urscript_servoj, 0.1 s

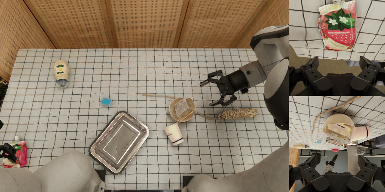R joints -3 19 -20 -129 44 88 -27, 378 -235 153, -33 83 -45, -92 -38 -2, 85. L joints 40 -1 28 -156 31 133 -15, 61 561 83, -45 -13 -88, 21 -98 4, 85. Camera 62 5 866, 38 2 -93, 7 -100 1
servoj([-0.0546, 0.3352, -0.3543, -2.2485, 0.7615, 1.5425, -0.4723]) # right
rq_move(0) # right
servoj([0.6992, -0.0165, 0.4821, -2.7305, 0.5327, 2.3188, -0.2570]) # left
rq_move(1) # left

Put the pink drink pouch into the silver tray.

servoj([0.7127, 0.1162, 0.5018, -2.6026, 0.2668, 2.2245, 0.0014]) # left
